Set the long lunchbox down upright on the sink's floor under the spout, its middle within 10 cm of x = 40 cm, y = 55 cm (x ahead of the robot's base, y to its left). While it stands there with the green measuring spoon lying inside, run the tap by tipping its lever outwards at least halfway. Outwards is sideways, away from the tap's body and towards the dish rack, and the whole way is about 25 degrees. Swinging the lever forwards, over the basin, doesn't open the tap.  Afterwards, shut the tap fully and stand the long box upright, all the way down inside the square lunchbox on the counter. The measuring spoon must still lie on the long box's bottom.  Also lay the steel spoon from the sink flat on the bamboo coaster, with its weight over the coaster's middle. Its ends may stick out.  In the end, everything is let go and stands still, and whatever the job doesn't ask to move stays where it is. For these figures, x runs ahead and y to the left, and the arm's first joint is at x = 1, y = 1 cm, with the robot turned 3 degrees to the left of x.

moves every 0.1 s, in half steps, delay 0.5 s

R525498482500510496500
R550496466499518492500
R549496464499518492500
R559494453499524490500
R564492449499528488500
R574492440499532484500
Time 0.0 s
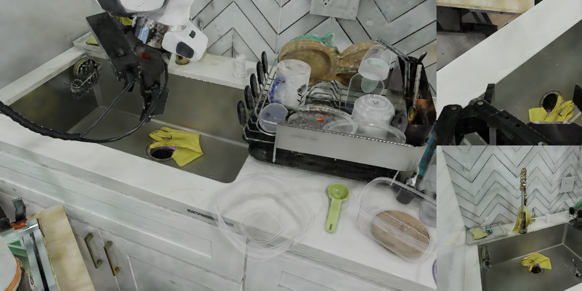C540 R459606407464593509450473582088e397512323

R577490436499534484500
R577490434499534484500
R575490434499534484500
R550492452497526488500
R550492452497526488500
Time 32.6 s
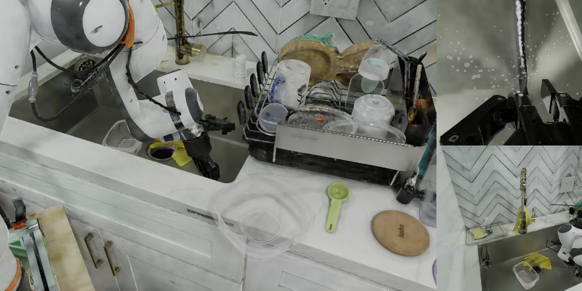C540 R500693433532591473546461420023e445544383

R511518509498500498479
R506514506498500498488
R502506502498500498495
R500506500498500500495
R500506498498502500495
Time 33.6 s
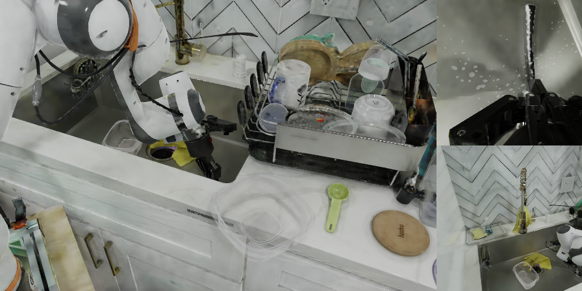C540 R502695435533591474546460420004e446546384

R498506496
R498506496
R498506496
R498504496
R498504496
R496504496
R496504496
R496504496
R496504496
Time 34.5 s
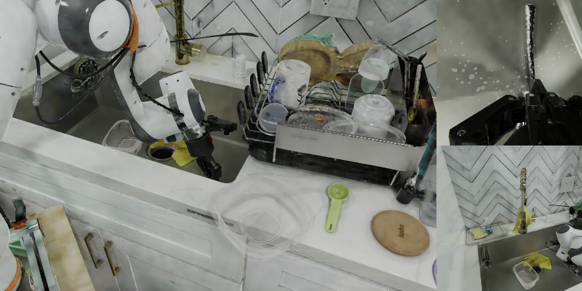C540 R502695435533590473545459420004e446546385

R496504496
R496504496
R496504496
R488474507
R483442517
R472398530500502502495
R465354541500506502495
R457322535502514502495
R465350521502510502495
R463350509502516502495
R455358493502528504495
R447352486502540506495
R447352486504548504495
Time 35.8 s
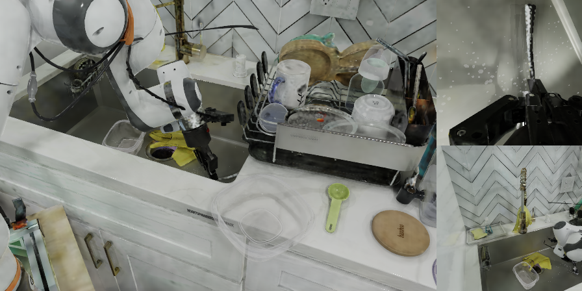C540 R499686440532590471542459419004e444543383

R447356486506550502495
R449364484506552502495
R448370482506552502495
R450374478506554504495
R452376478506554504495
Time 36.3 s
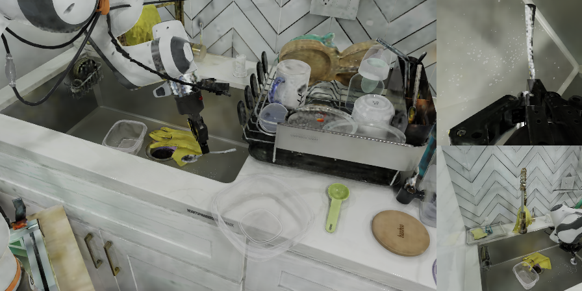C540 R493664442525591466527460412004e437533377

R456380471506554502495
R459384465506554502495
R464392453508554501495
R470398444508556501495
R477408432508556499495
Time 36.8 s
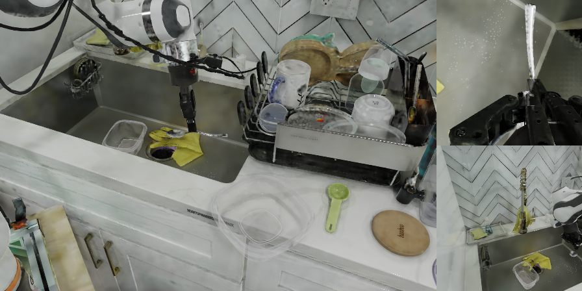C540 R485643440512591461496461408004e432526370

R478416423508556499495
R479426409508556499495
R480434401508556499495
R482442393510554499495
R483450389510554497495
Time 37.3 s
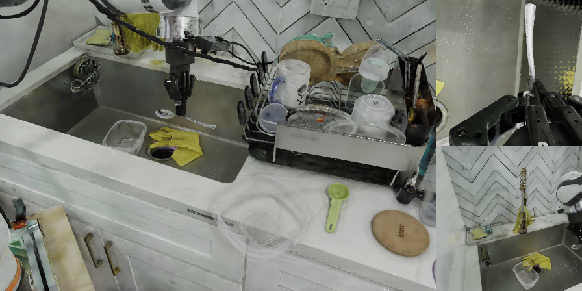C540 R479627434498592461464462414004e428521363

R481460413510540497495
R481464413510538497495
R481464411510542497495
R482470427510534497495
R488468421510538497495
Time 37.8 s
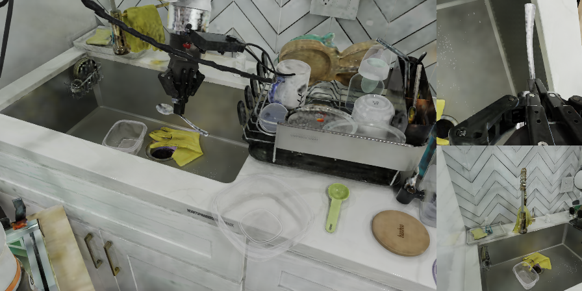C540 R480618420485592465437464432004e424516353

R493468414510544495495
R491472433510534495495
R496470428510538495495
R500470426510544495495
R512470421510550495495
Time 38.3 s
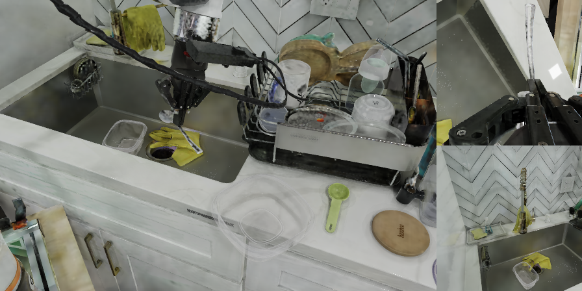C540 R480615406478593471421465449004e419513343

R522472416512554495495
R530472421512556493495
R535474427510556493495
R541478439509556491495
R550480448509556491495
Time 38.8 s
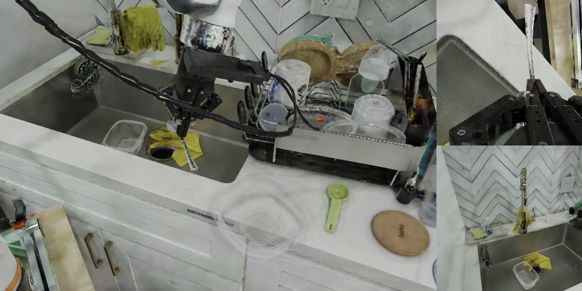C540 R484612393473594477410467470004e415511336

R561482457509556491495
R571482462507556491495
R582484472507554491495
R591488479505554492495
R569490491506540494495
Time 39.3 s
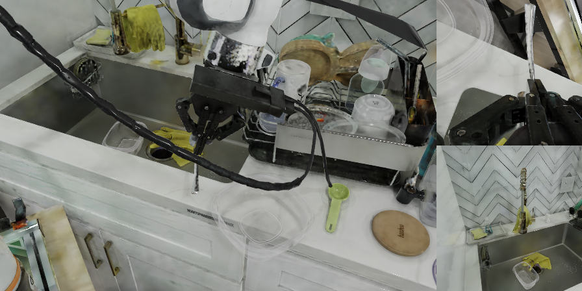C540 R493610378469594489405469503004e414511332

R574492494504540494496
R582490496504542494495
R568488497504534494495
R576488492506538494495
R584488492505542492495
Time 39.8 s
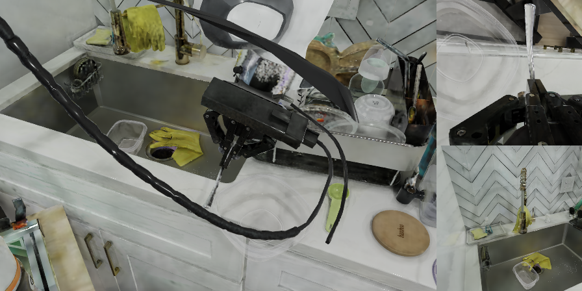C540 R506609369471596500410472535004e417512331

R568486495506534494495
R575486490504538494495
R583486490504544494495
R570486495504534494495
R577486490503538492495
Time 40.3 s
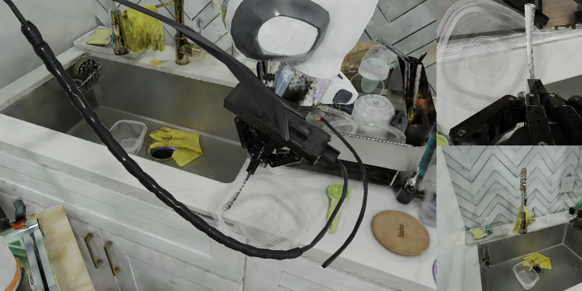C540 R518611367473596506421474555004e425513334

R585486489503542492495
R570484493503534492495
R577484490504538494495
R585486487503542492495
R571484490504534494495
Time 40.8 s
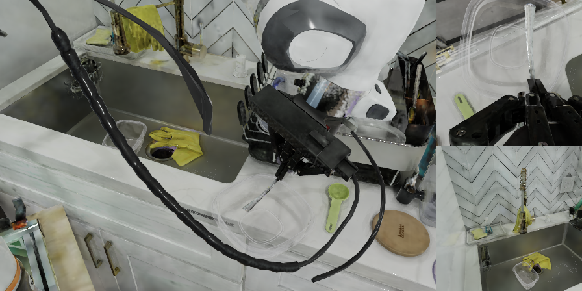C540 R531612365477597512435476573004e432515337

R579486488504536494495
R587484487503542492495
R573482490503534492495
R581484486503538492495
R589484485503542492495
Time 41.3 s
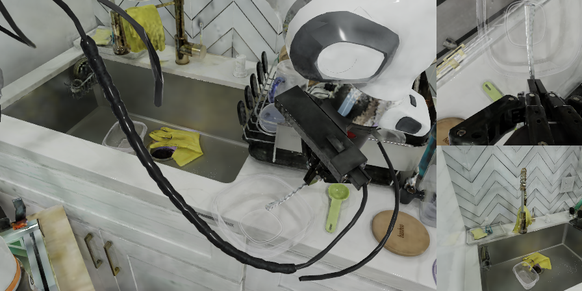C540 R543612362483597515454478586004e439518339

R577482486503536492495
R585482483503536492495
R591482483503540492495
R583480486504536494495
R581482486504534494495
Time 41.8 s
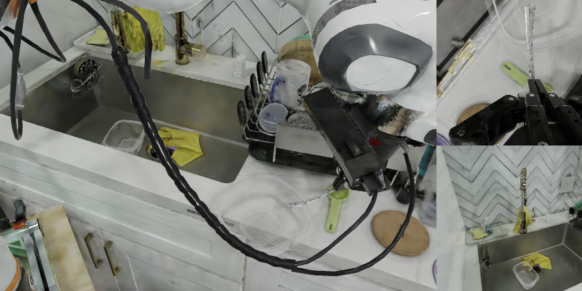C540 R556613360489598518474480595004e446522341

R577482486504530494496
R571480486504528494495
R563478487504524494495
R547476490504516494495
R539474491504514494495
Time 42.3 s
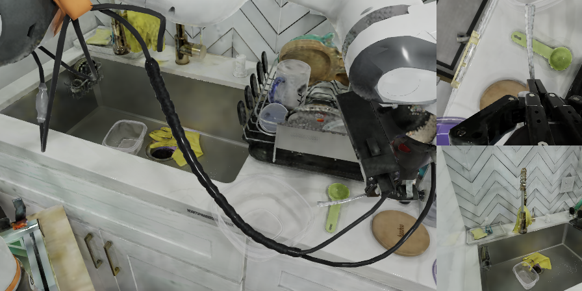C540 R569614357495598519497481598004e454527342

R535474491504512494495
R533474491504512494495
R533474491506512494495
R531474492506512496495
R531474490506512496495
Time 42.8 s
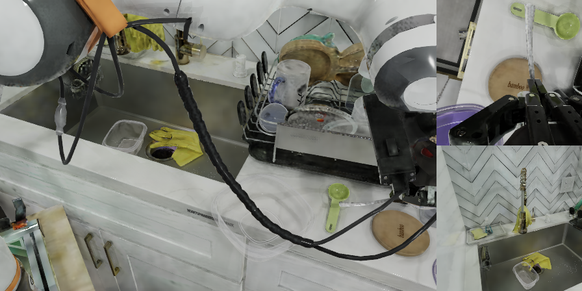C540 R578615355499598519510481598004e460532343

R529474490504510496495
R521474492504508496495
R516474495504504496496
R512472497504504496495
R510472495506502496496
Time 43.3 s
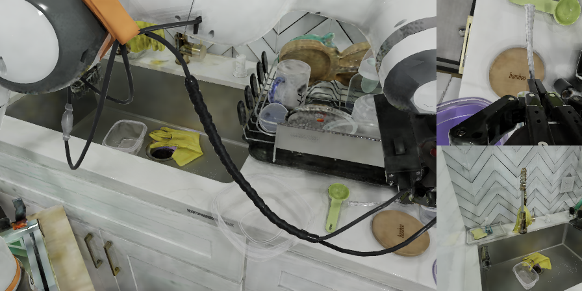C540 R583616355501598519516481597004e462535344

R508472495506502496496
R508472495506502496495
R506474496
R500480496
R496488498
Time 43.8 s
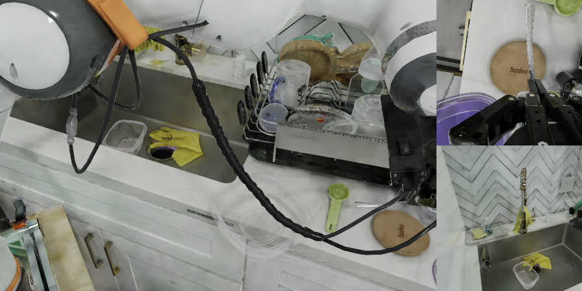C540 R585616354502598518519482596004e464536344

R492494501
R490496503
R490498503
R492500503
R492502503
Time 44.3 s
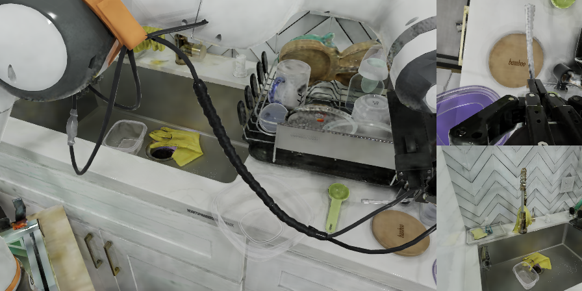C540 R587613354505598520520480596004e464536343

R494502500
R494504500
R496502502
hold
hold
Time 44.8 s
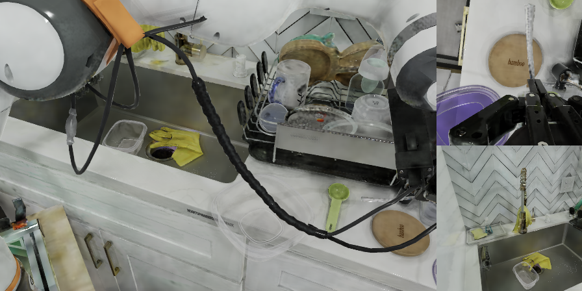C540 R587612354505598520520479596004e464536343

hold
hold
hold
hold
R504528502
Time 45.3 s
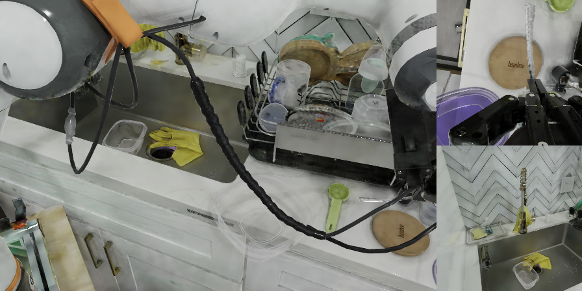C540 R586612354504598521519479596004e463535343

R505556508
R507574510
R511580511
R515572509
R516554505
R516544503
R516536501
R516534501
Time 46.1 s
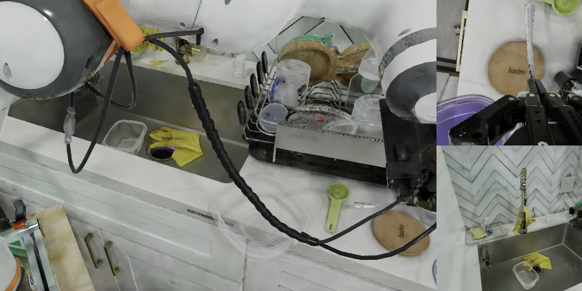C540 R585618355503598521519479596004e463536343

R516532501
R516530501
R518530501
R518530501
R518530501
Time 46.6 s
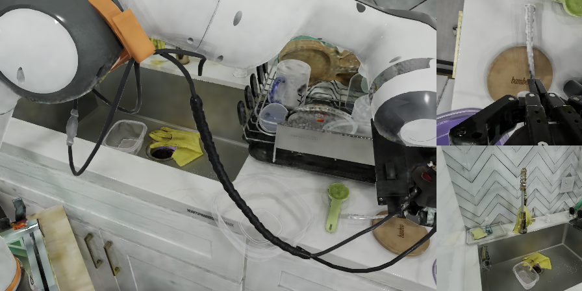C540 R584627356503598521519479596004e465537344

R516526499
R516520499
R516514499
R516510499
R518510501
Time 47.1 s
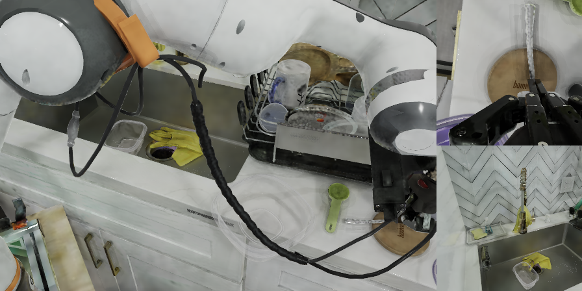C540 R585630356503598521519479596004e465538344

R516510499498500498522
R512508499498500500522
R512504499498500500521
R510500499498500500512
R506498500
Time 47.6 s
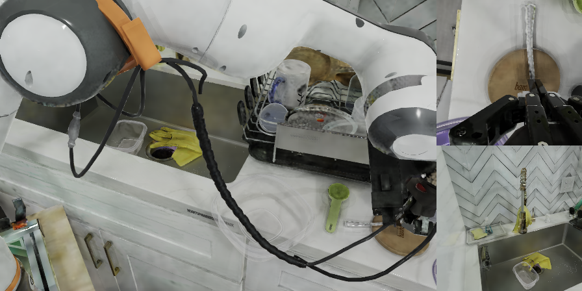C540 R585632356503598521519479596004e466538345

R502498498
hold
R496498498
R494498500
R494498500
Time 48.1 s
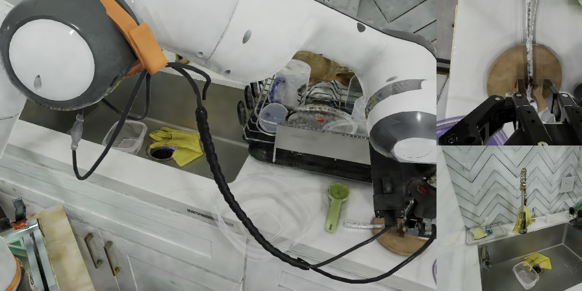C540 R586634356504598521519479596026e467540345

R496500500
R496500500
hold
hold
hold
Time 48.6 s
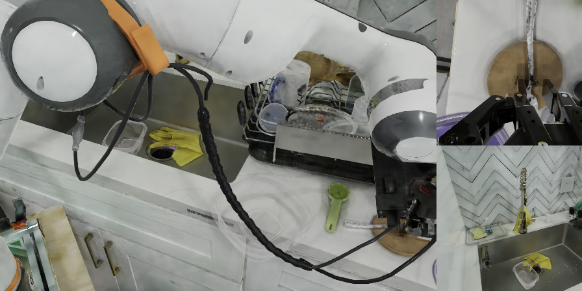C540 R587633356504598520519479596026e467540345

hold
R500486498
R498474494
R497458492
R495448488
R487432489500494498500
R481418487500488496500
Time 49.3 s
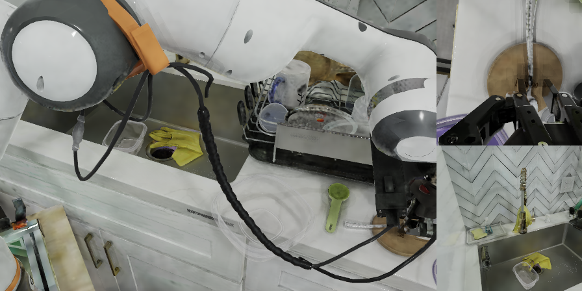C540 R587633356504598520519480596026e467540345

R467430494497472492500
R458446499497458490500
R448470504495450488504
R441490511495446486500
R439498513495444486505
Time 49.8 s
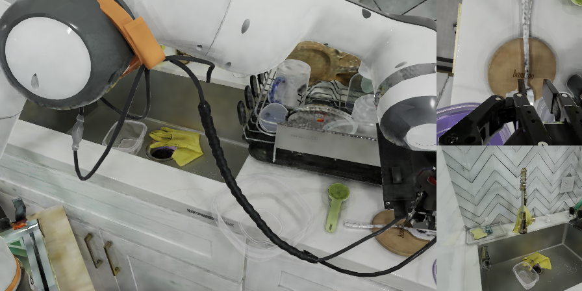C540 R587627355504598521519479596026e466539344

R441500515495442484500
R441500515495442482500
R443498514494442480500
R443498514494442480500
R441498515494442480500
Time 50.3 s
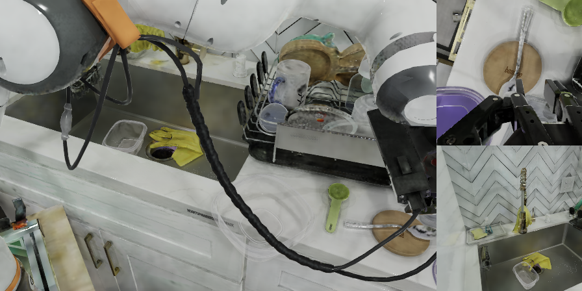C540 R583618356505598521496479598030e462534343

R441498513494442480506
R441496513494442480506
R443496512494442480506
R443496514494442480500
R443496514494442478500
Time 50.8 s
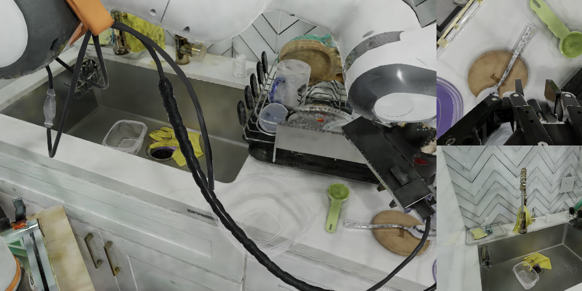C540 R577619360505597522462482591031e456529343

R445496512494444480500
R452496508495456482500
R456496505495462484500
R462496503495466484500
R462496503495468486500
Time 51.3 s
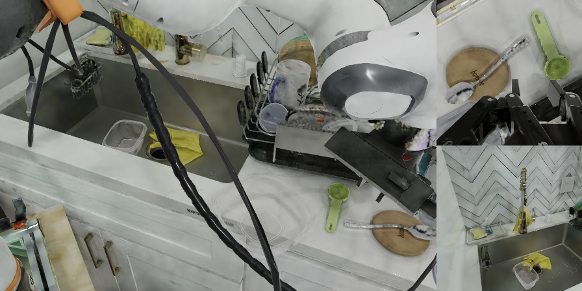C540 R570619364507597523434487574038e450524341

R466496503495472486500
R466496503495472486505
R468496502495470486505
R468496502495472486500
R474494500495480488500
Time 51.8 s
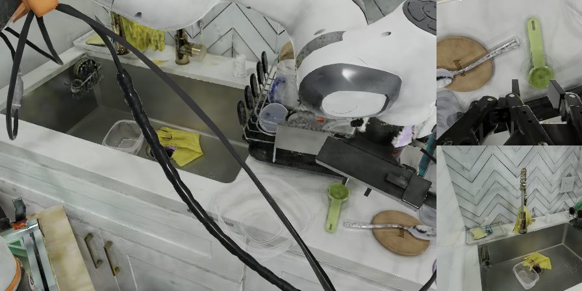C540 R565620366507597524418492557038e445521340

R478494498495486490500
R482494495495490492500
R484494495497490492500
R486496495497492492500
R486496495497492492500
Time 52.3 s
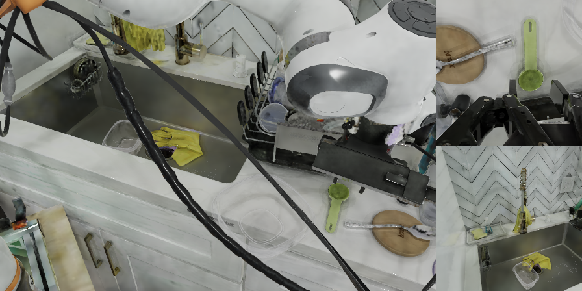C540 R561620368508597525411496546044e443520340

R486496495498494494500
R488498495498496496500
R492498495
R498500496
hold
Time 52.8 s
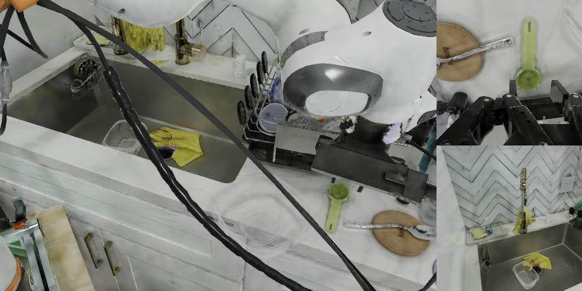C540 R561619368509597524410497543044e442519339

R504502500
R504502502
R504502502
R504502502
R504502502
